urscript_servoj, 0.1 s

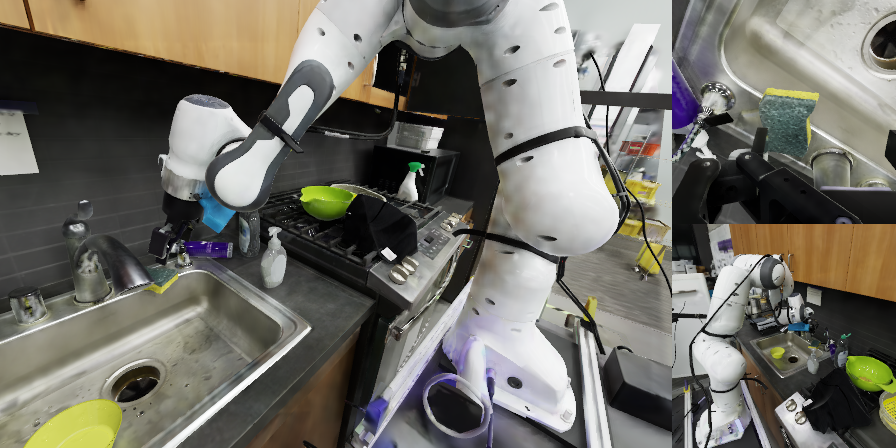R joints 16 26 11 -118 -27 163 13, 599 316 260, 35 10 -93, -58 80 -13, 85. Camera 8 525 585, 55 -75 -38, -77 -63 12
servoj([0.2874, 0.4456, 0.1856, -2.0600, -0.4776, 2.8467, 0.2230])
rq_move(7)

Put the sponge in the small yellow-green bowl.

servoj([0.2634, 0.6923, 0.1931, -1.7848, -0.4649, 2.8652, 0.1277])
rq_move(2)
